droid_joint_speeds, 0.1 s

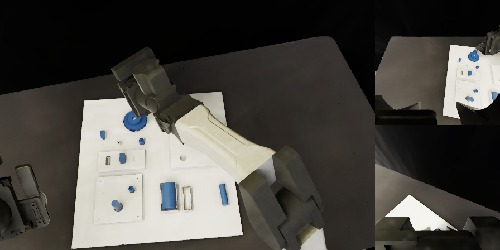R joints 24 139 113 -6 -1 0, 590 19 60, 76 37 -53, 43 -90 -1, 33. L joints 0 73 71 -42 0 1, 334 251 207, 71 0 -71, -1 -100 -1, 74. Camera 146 -1 754, 44 -11 -89, -25 -97 -1

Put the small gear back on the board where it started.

[0.00, 0.01, -0.06, 0.08, 0.00, 0.00, 0.55, -0.01, 0.00, 0.00, 0.00, 0.00, 0.00, 0.00]
